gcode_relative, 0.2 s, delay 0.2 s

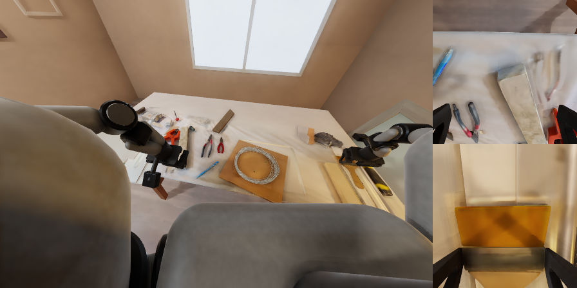R 412 -589 22, 25 -14 -96, -28 -96 7, 66. L 339 224 112, 25 -6 -97, 20 98 -1, 89. Base. Camera 64 60 502, 70 0 -72, 1 -100 1

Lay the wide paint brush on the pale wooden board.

T1 G91 G1 X0.0 Y-3.5 Z16.1 A-0.3 B-0.1 C-0.3 S25.5
T2 G91 G1 X0.0 Y0.0 Z0.0 A0.0 B0.0 C0.0 S90.0
